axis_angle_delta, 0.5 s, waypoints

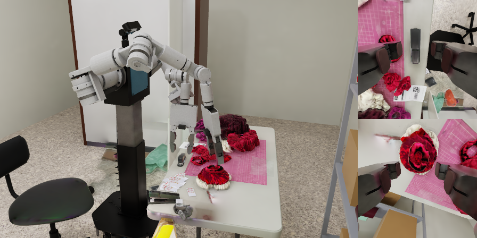R 617 -205 143, 15 9 -99, -53 85 0, 101. L 370 -55 70, -1 -13 -99, -99 -14 3, 86. Camera 955 -1672 900, -33 88 -34, 94 35 0

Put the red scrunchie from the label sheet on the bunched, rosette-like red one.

right position: 0.0 0.0 0.0; rotation: 0.34 0.73 0.59 0.1
left position: 0.0 -0.2 1.6; rotation: -0.15 -0.17 0.97 0.4; gripper: 10.1
